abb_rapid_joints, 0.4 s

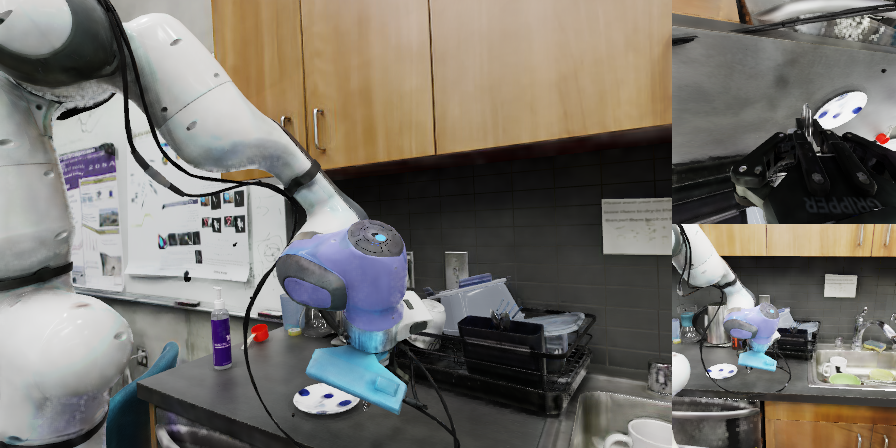R joints 0 -10 -34 -152 52 145 -87, 414 -178 78, 45 34 -82, -22 94 27, 18. Camera -170 -551 387, 81 59 -2, 59 -81 -5
MoveAbsJ [0.2,-10.1,-34.2,-152.4,52.3,145.2,-86.9], vmax, fine, tool0;
g_MoveTo 18.0;

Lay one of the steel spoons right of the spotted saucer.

MoveAbsJ [2.1,-3.3,-35.4,-150.7,61.5,146.8,-94.4], vmax, fine, tool0;
g_MoveTo 0.0;
